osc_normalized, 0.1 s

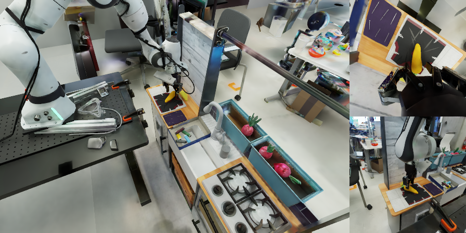R 595 89 48, -3 -2 -100, -54 84 0, 61. Camera 272 -754 811, 25 63 -74, 93 -38 0

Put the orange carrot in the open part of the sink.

[-0.004, 0.004, -0.023, 0.000, 0.000, 0.000, -0.33]
